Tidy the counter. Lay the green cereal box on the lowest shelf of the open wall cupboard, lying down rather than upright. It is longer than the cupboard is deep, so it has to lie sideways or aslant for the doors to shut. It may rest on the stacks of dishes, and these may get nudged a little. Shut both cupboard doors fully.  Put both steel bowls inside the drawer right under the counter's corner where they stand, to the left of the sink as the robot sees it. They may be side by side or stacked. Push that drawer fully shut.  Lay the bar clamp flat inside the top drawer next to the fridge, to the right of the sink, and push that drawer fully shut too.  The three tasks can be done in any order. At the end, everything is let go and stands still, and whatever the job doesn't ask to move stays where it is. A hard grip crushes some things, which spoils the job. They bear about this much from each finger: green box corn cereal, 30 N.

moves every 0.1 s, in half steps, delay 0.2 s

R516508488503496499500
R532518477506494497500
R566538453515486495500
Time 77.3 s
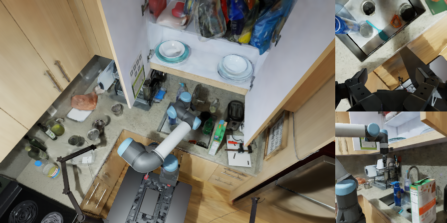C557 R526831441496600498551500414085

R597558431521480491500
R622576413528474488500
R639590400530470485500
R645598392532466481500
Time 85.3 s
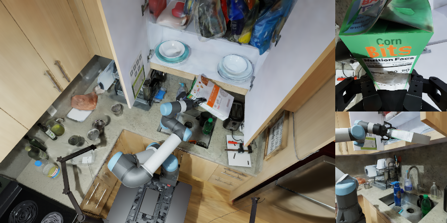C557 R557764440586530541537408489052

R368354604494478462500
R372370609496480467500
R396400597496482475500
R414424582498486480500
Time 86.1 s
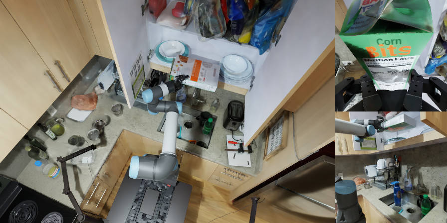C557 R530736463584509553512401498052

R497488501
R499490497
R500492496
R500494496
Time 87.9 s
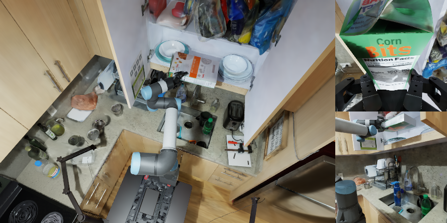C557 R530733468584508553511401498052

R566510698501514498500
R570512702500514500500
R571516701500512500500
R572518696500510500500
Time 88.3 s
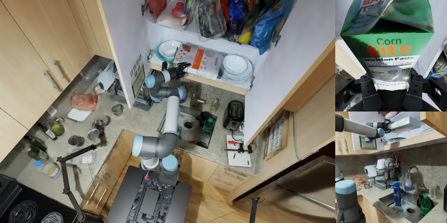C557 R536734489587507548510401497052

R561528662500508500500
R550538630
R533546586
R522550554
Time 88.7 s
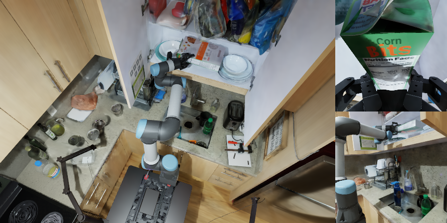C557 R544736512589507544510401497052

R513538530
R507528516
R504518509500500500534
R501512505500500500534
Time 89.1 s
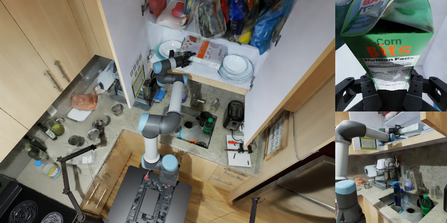C557 R547741520590507543510401496052

R502508504500500500534
R502508504500500500534
R502506504500500500522
R501506503500500500507
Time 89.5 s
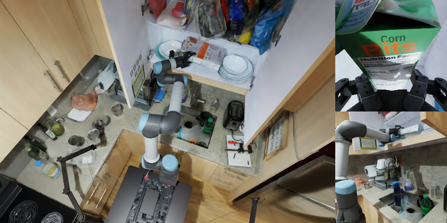C557 R547742520590507543510401496071

R501504503
hold
hold
hold
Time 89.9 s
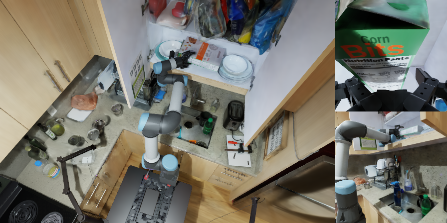C557 R547742520590507543510401496085

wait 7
R484498479
R468498459
R443498428
R422498399
R402520381504494498500
R389542369506490497500
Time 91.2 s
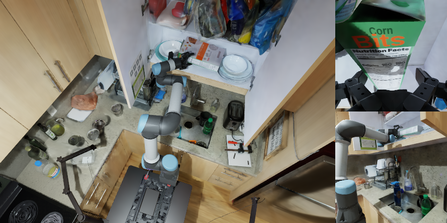C557 R544743517590507543510401496085

R375582384518474489500
R368616401528462484500
R357638424538448474500
R347650441545438466500
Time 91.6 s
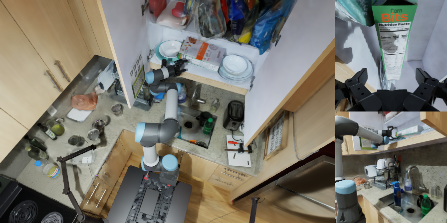C557 R532748503588504547508401494085

R333648454547432458460
R320646460547430451460
R307638470545430450460
R297632475542432448490
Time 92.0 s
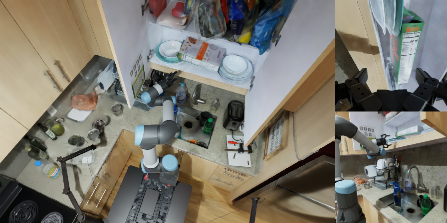C557 R514765497574485566500402479085

R290624483537434452460
R287618488533438455460
R281608487533440459460
R279600483531444462460
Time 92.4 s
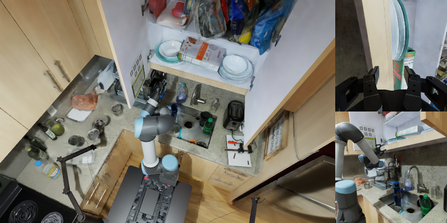C557 R491780495547460578489409460045

R276580468538448466464
R274564451543452469478
R283534421552460474492
R290510395559466481495
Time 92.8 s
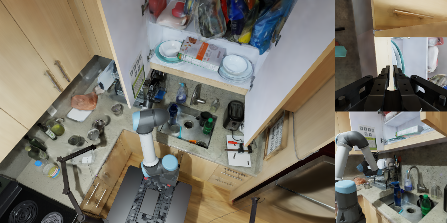C557 R465792493520444580486417445007

R314474370566476490500
R334446351570482499500
R376418363560488504500
R411398382549492507499
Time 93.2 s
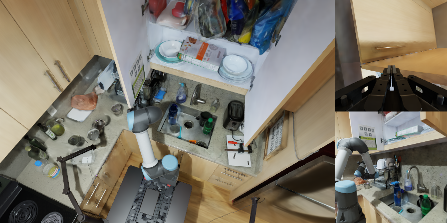C557 R440794482503425566489434426001

R457398415533496507499
R493400440520498505499
R519422460512498503499
R535444472506498501499
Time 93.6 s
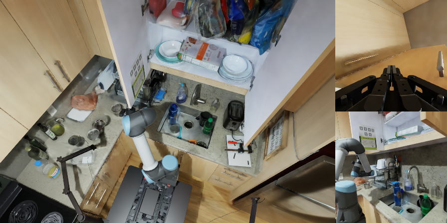C557 R428784468503413549493451413001

R546466476
R555482476499498502499
R570490476497496501499
R583494472495494501499
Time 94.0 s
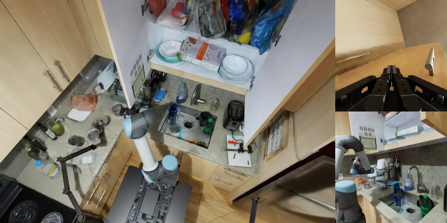C557 R431776465503411546494454412001

R602496471492490502499
R619496470490488501499
R640498474488486500499
R654498478486486501499
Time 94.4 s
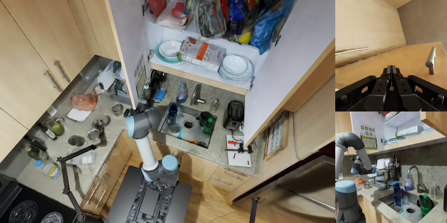C557 R440775462502413549496451413001

R671500488486486501499
R682500497483488502499
R691502513483494502499
R696502525481502501499
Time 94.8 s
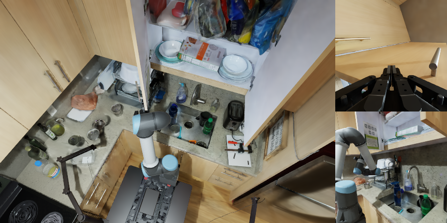C557 R458775460499415553500447415001

R695504546478508501499
R696504560478514501499
R690506575478516501499
R686506586478518501499
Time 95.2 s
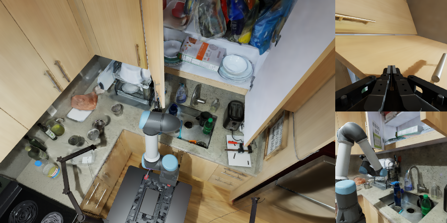C557 R481776463499420560501440420001

R672504595480518502499
R660504599481518501499
R640504602483518502499
R626504603485516503499
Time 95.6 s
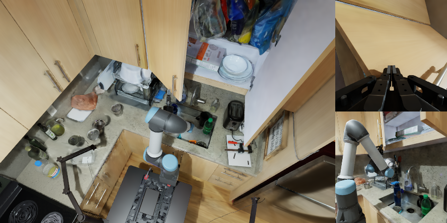C557 R503776473504425567496433426001

R606502596486514501499
R590502591487514502499
R575502582487512502499
R563502578489512503499
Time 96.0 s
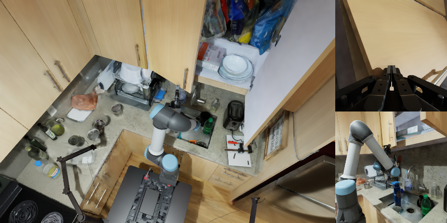C557 R519777485509430571491428431001

R553500568490510501499
R546500561492508502499
R534500550495506501499
R526500538495504501499
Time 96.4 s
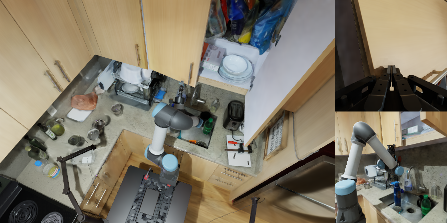C557 R527777495513434574489425435001

R517500526
R511500518
R506500510
R504500505
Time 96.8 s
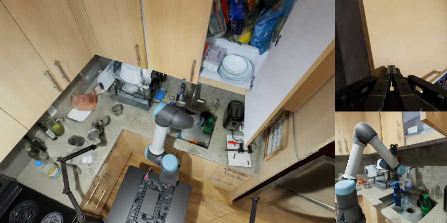C557 R530777500515436575488423437001

hold
R502500504
R502500504
R503500506
R503500506
R501500505
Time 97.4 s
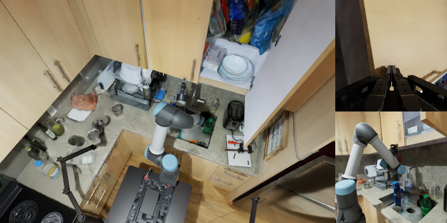C557 R531777501515436575488423437001

R502500504
R502500504
R502500504
R501500505
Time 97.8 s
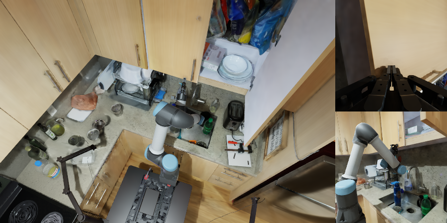C557 R531777501515436575488423437001

R501500505
R501500505
R501500505
R501500505
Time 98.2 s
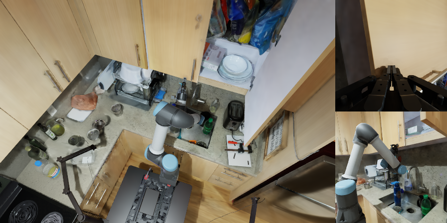C557 R531777502515436575488423437001

R501500505
R500500500
hold
R499500497
R498500496
R499500495
R499500495
R503508471
R507518451502502501499
R536540414504504505499
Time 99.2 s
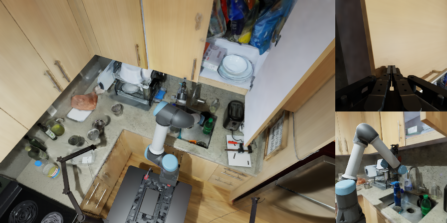C557 R532777502515436575488423437001

R562562385508508507499
R597578371511510509499
R625588364515512511499
R646590367515512511499
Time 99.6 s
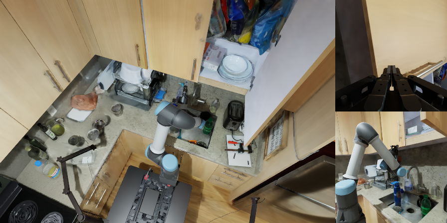C557 R536781494518435574488424436001

R662590372517512510499
R672584378518510508499
R679580382518510506499
R684574385517508503499
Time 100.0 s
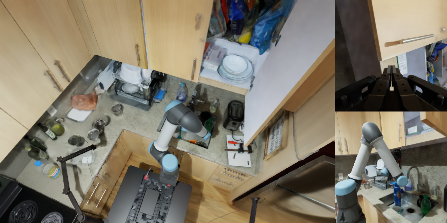C557 R553792479525432569488428432001

R689568385516506500499
R690560383514504499499
R690556379514502496499
R689548373512502495499
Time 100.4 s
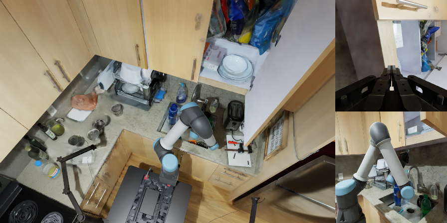C557 R575801465529427562487433427001

R686542370510500494499
R682532360508500493499
R676524355508500491499
R668508345508498491499
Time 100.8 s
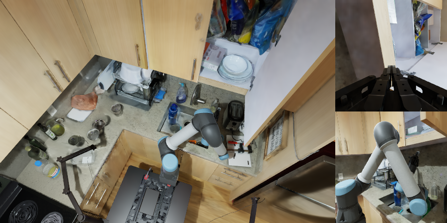C557 R598806450528423558485437424001

R661494337509496489499
R648470331510494487499
R638448325511492485499
R615416329513490482499
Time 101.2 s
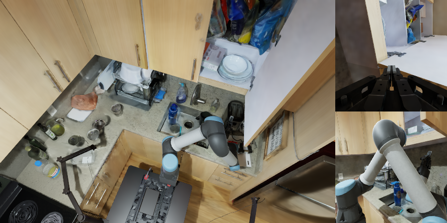C557 R619808432525420555483441421001

R597390332511488481499
R570366358511488481499
R547348382509490484499
R517356422507492488499
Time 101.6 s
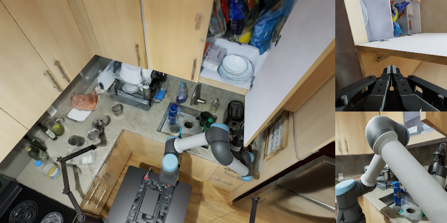C557 R635799412518416551483446418001

R495368453502496492499
R473398480501498494499
R461426496
R451452504
